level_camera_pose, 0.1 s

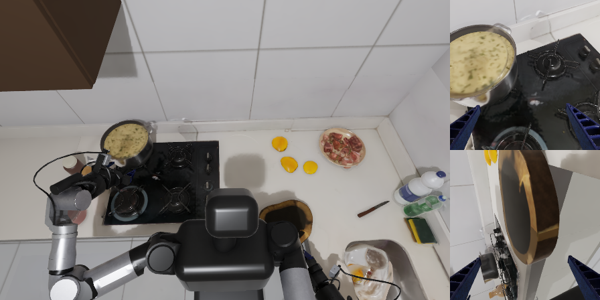R 314 1138 134, -29 40 87, 9 92 -39, 103. L -445 932 459, 26 59 76, 94 2 -34, 103. Camera 1214, -1 86 50, 100 1 0
R578785283471540587509592461103 L389733365526559576594502466103

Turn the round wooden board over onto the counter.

R578785283476537590510593464103
